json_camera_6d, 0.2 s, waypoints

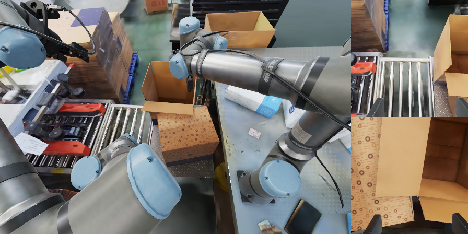R 71 -173 790, 5 52 85, -3 -85 53, 87. L -383 -222 567, 5 4 100, 100 2 -5, 87. Camera 1102, -4 -54 -84
{"right": {"position": [0.071, -0.173, 0.790], "rotation": [-0.998, 0.054, 0.029, -0.030, -0.851, 0.525], "gripper": 0.087}, "left": {"position": [-0.383, -0.222, 0.567], "rotation": [0.020, -0.999, 0.041, 0.999, 0.017, -0.049], "gripper": 0.087}}

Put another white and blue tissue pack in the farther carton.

{"right": {"position": [0.151, -0.175, 0.780], "rotation": [-0.981, 0.190, -0.036, -0.181, -0.837, 0.517], "gripper": 0.088}, "left": {"position": [-0.383, -0.222, 0.567], "rotation": [0.020, -0.999, 0.041, 0.999, 0.017, -0.049], "gripper": 0.087}}
